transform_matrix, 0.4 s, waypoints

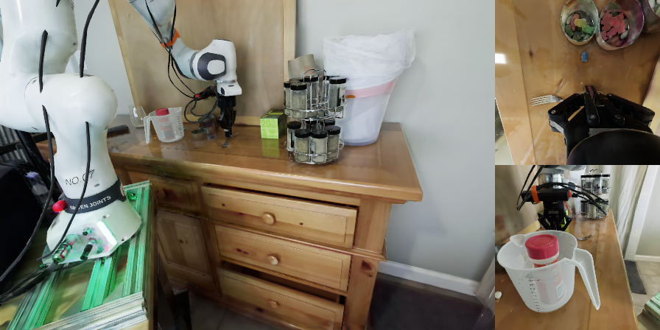R 421 345 15, -5 5 -100, 63 77 0, 9. Camera 217 -590 350, 25 85 -46, 94 -32 -10
matrix: -0.772 0.633 -0.055 0.421 0.632 0.774 0.047 0.345 0.072 0.002 -0.997 0.015; gripper: 0.009

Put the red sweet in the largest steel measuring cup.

matrix: -0.782 0.622 -0.039 0.418 0.621 0.783 0.046 0.353 0.059 0.012 -0.998 0.068; gripper: 0.000
